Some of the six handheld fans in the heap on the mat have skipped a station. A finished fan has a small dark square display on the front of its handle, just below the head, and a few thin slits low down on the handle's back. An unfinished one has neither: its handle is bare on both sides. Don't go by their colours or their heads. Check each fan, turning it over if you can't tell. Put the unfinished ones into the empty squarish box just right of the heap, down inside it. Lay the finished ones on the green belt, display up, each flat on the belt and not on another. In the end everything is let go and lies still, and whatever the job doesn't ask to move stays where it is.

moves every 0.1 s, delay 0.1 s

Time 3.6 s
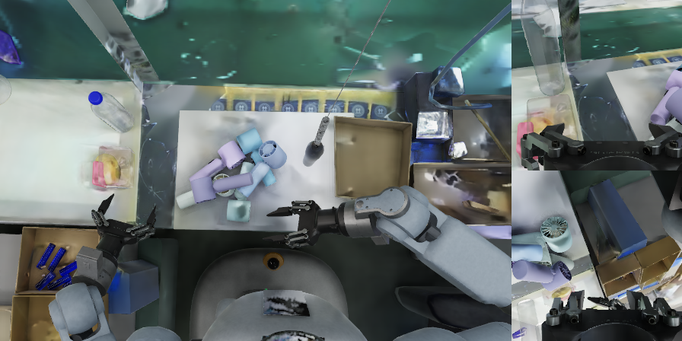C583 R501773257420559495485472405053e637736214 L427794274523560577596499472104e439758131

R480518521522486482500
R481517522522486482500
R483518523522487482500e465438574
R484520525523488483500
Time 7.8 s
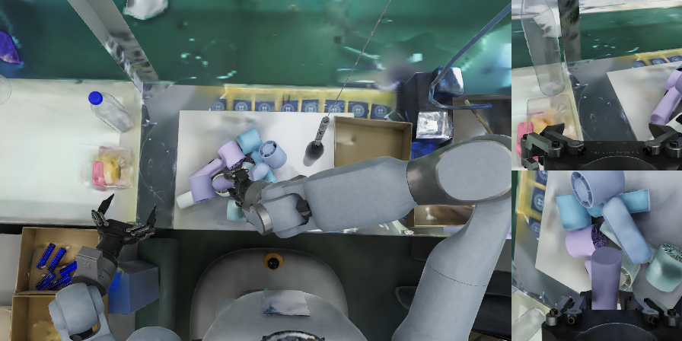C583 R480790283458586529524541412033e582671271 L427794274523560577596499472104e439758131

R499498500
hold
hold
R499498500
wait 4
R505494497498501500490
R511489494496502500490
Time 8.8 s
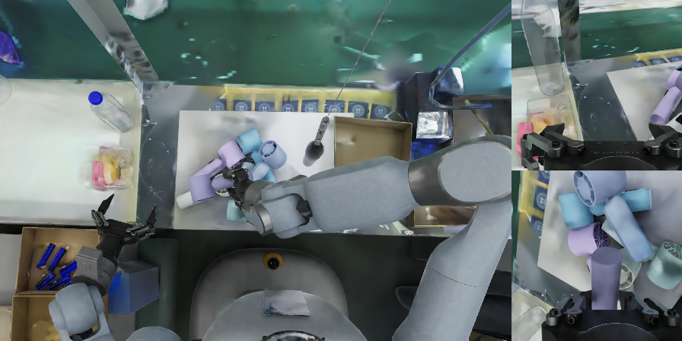C583 R481789283458586528524540412033e586668269 L427794274523560577596499472104e439758131

R525475487492505502490
R536465480488507503490e543464464
R543457478487509503490e548459452
R546456478488510501490
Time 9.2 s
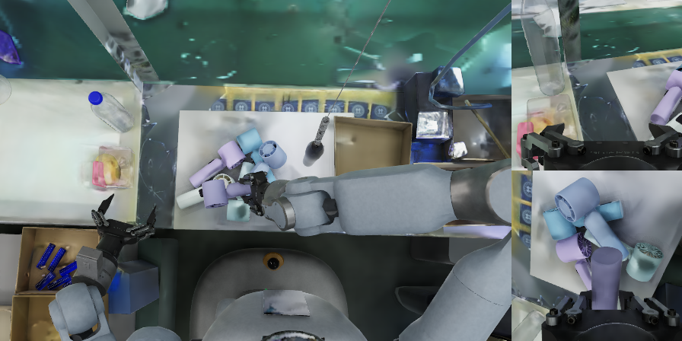C583 R492779277458588520515528405033e598661260 L427794274523560577596499472104e439758131

R549458479488512501490
R549459480489512500490
R551460483491514499490e541482429
R552461485492515499490e535486426
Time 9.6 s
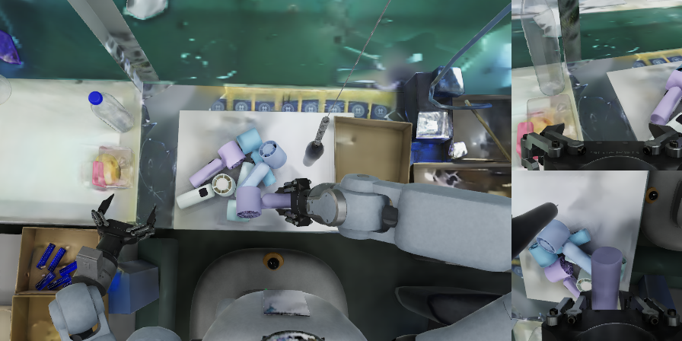C583 R512762268460591511498511401033e618653236 L427794274523560577596499472104e439758131

R557465489494517497490
R558467493495518497490
R559473497497519497490
R563477503499521496490e488474416
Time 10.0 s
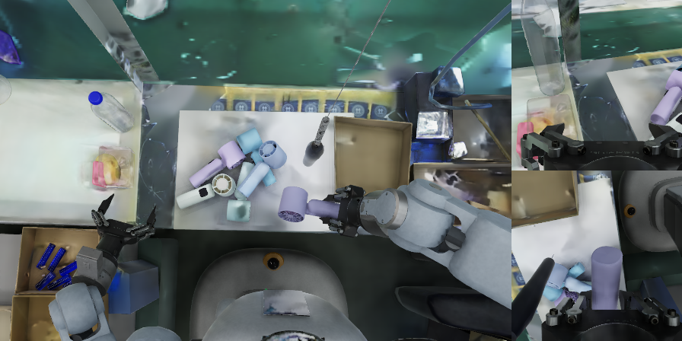C583 R538747263467594512471502404033e629649202 L427794274523560577596499472104e439758131

R566488510502523495490e482478428
R567496518504524495490
R561512523504526495490
R556523528506527495490e482483492
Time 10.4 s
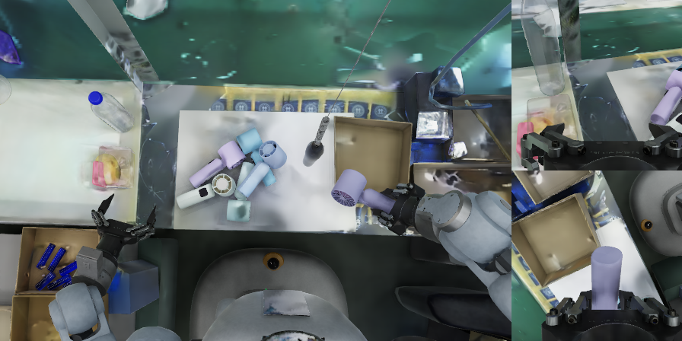C583 R561745268478595523445507417033e625644182 L427794274523560577596499472104e439758131

R546536528507527496490e479476514
R538544527507528496490
R527550523506527497490
R519551522507527498490e498499570
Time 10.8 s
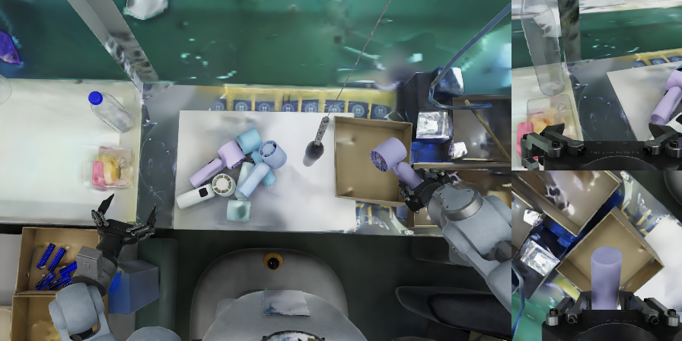C583 R580761283499591542415521452033e620639193 L427794274523560577596499472104e439758131

R511552520508526499490e501512581
R509553517508526499490
R503553515509526501490
R501553515509526502490
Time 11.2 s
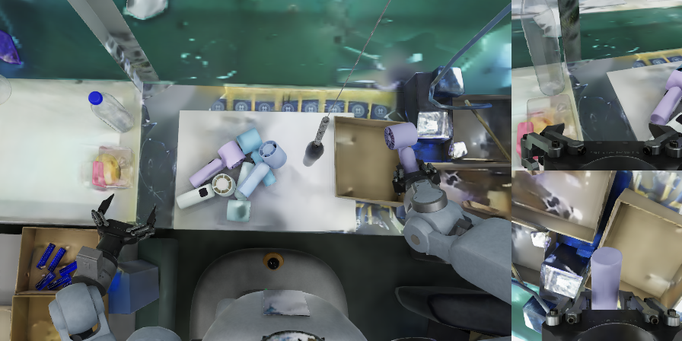C583 R585777292516584552404526487033e620645220 L427794274523560577596499472104e439758131

R499555511508523502490
R498556509508521502490
R498556503504512501490
R498555499e500557530
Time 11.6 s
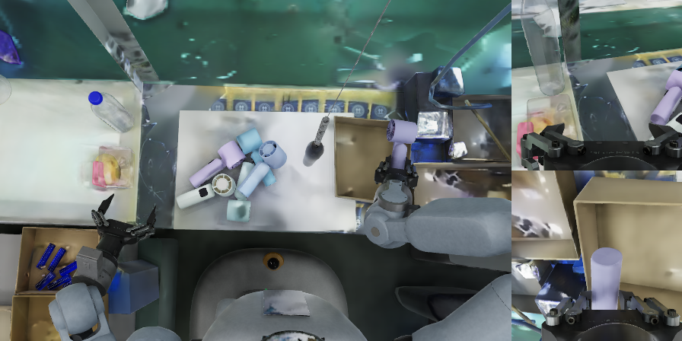C583 R585797297531578555405523521033e616666250 L427794274523560577596499472104e439758131

R501542500e510547513
R503533498
R501521501
R500516500e508521499
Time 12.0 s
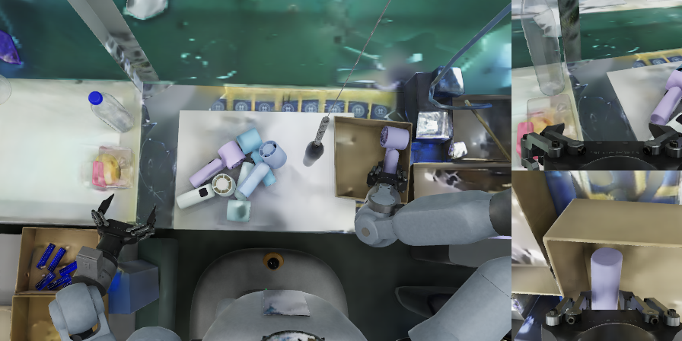C583 R585813296532578554405523523033e617683257 L427794274523560577596499472104e439758131

R499508501500499500514e514518493
R501504498499500501513
R500500500500500501512
hold
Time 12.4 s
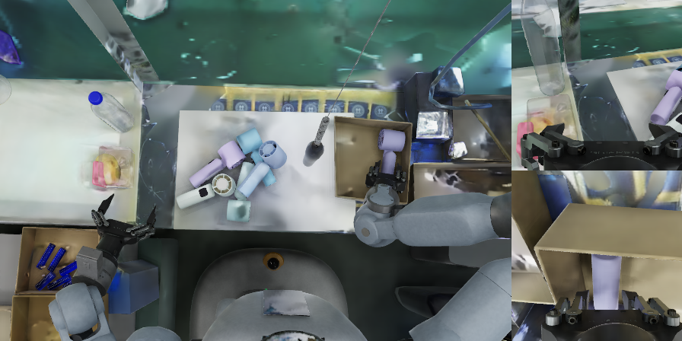C583 R585815296531578554405522522042e620688256 L427794274523560577596499472104e439758131

R498492498e512505490
R498483496e516501485
R495470491
R493457490
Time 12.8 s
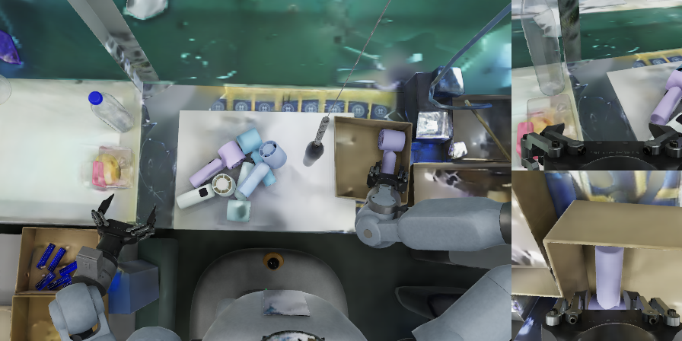C583 R584809295532578554405523522044e624686250 L427794274523560577596499472104e439758131

R492454492
R493457492
R495469494
R495480496
